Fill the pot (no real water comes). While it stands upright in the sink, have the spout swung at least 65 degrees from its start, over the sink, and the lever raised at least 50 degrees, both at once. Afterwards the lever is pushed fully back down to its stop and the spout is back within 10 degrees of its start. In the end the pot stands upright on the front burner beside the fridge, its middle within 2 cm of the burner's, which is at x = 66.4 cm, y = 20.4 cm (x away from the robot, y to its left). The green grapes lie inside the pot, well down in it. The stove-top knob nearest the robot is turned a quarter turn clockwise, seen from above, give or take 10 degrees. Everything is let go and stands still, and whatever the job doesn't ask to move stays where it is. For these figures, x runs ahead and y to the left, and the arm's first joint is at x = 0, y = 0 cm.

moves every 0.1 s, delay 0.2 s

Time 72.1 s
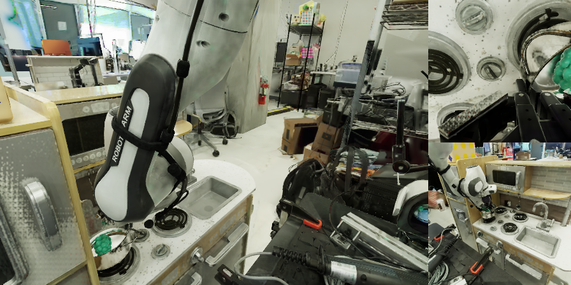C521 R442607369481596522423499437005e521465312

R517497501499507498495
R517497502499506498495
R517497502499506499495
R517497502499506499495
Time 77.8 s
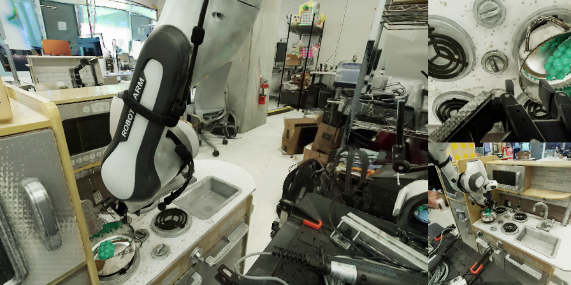C521 R445600370481596519434502425030e525459315

R519499496499471491500
R519499497499471492500
R520499497499471492500
R521500498500471491500
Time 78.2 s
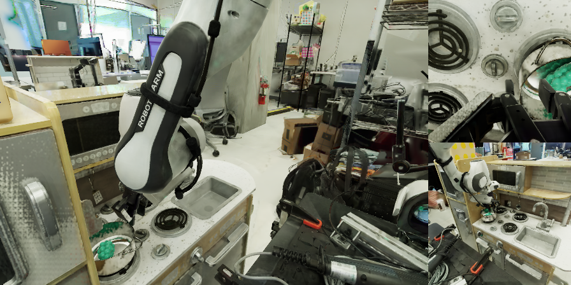C521 R449601369482598513457505410030e529458322

R521501498500471491500
R521501497500471491500
R520501497500471491500
R520500498500472491500
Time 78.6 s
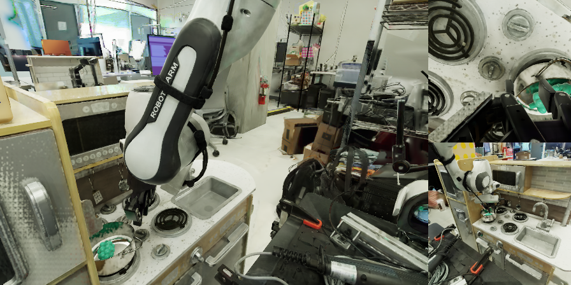C521 R452601369485598508485506401030e533457328

R520500499500472491500
R520500500500472491500
R519501501500471492500
R519501502500471492500
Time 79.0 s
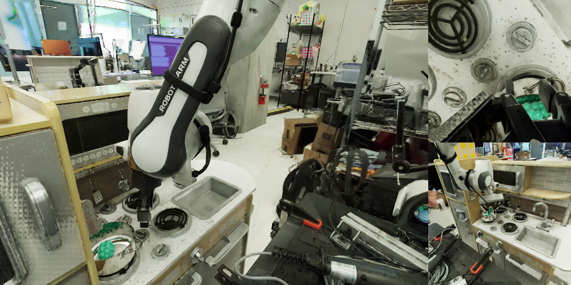C521 R456602368489599503518505402030e536456332

R518502502501471492500
R517503503501471492500
R516505503501472492500
R513511503501472493500
